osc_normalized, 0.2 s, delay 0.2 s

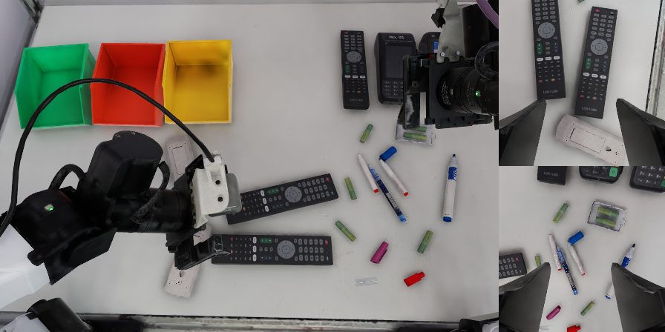R 340 -245 167, 58 7 -81, 11 -99 0, 68. L 171 73 127, 15 -78 -60, -98 -17 -1, 79. Camera 1 3 703, 42 4 -91, 2 -100 -4

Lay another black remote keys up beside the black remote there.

[-0.109, -0.107, 0.020, 0.004, -0.002, 0.026, -0.72, -0.022, 0.004, -0.094, -0.013, 0.006, -0.002, -0.81]
